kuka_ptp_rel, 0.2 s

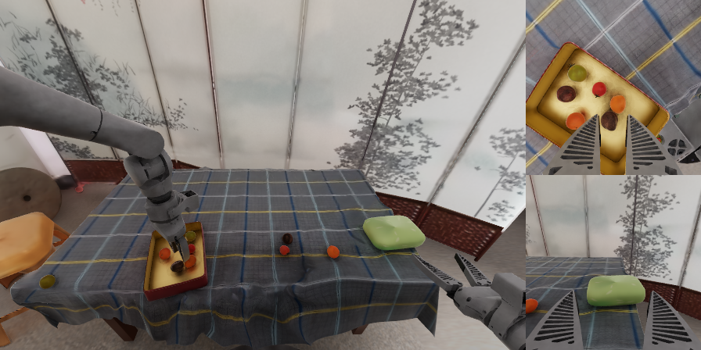R joints -94 -7 39 -113 23 -3 32, 405 -497 133, 97 0 -26, 0 -100 0, 119. L joints -63 40 144 -94 -108 52 -1, 469 270 74, 0 0 -100, -64 -77 0, 46. Base. Camera 48 23 675, 82 -3 -57, -2 -100 2

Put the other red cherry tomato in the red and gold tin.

L: PTP_REL {A1 -1.00, A2 -1.19, A3 -1.10, A4 -0.43, A5 -2.56, A6 1.12, A7 1.58}
L: GRIP(48.6)
